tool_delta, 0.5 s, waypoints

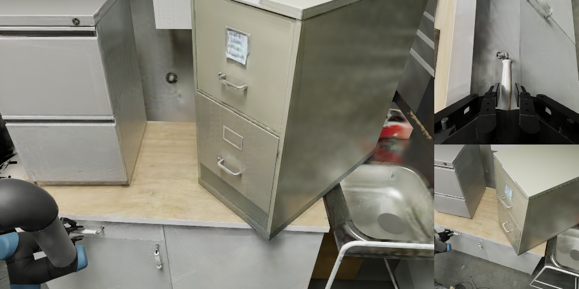R -517 1051 821, 42 62 67, -4 74 -67, 25. Camera 976, 0 61 79, 100 0 0

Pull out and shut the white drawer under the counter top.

R500499506500500500499
